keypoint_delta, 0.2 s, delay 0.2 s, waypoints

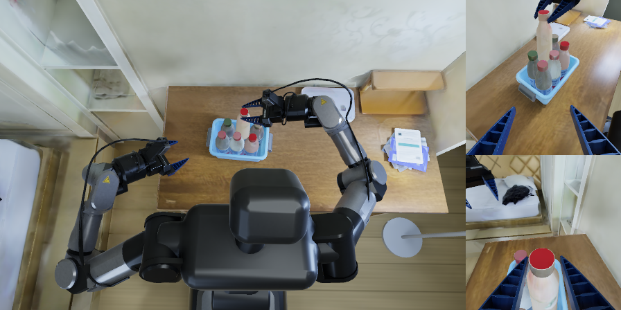R 40 952 467, -92 37 9, 10 0 99, 43. L -188 952 318, 71 50 49, 57 0 -83, 71. Camera 1261, 0 95 30, 100 0 0

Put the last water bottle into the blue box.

R562471491499502482502501517 L500500501504500494500501502
